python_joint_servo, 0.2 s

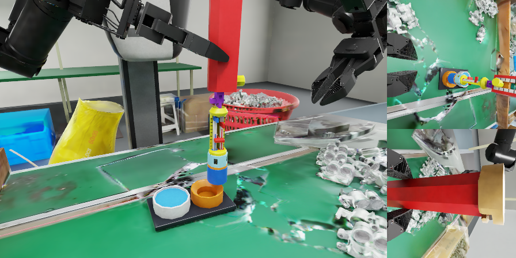R joints -19 -28 21 -133 -20 59 42, 423 31 338, 31 85 -42, 94 -34 1, 47. L joints -69 64 -83 -76 39 -4 -69, 480 261 238, -1 -72 -70, -100 2 0, 16. Camera 835 -222 366, -85 39 -34, 42 91 -2
right.servo_j([-0.326, -0.485, 0.370, -2.328, -0.355, 1.035, 0.733])
right.gripper.move(0.047)
left.servo_j([-1.209, 1.122, -1.446, -1.327, 0.685, -0.068, -1.200])
left.gripper.move(0.016)

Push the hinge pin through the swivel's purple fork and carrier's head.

right.servo_j([-0.341, -0.474, 0.383, -2.316, -0.351, 1.040, 0.728])
right.gripper.move(0.031)
